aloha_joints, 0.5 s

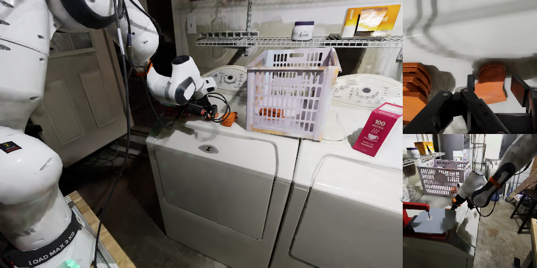R joints 16 29 -7 -117 4 176 3, 708 112 16, 49 5 -87, -10 99 0, 50. Camera 44 -455 449, 62 58 -52, 67 -75 -4
[0.277, 0.504, -0.115, -2.043, 0.064, 3.076, 0.051, 0.56]

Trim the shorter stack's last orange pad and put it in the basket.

[0.266, 0.522, -0.105, -2.036, 0.065, 3.113, 0.049, 0.57]
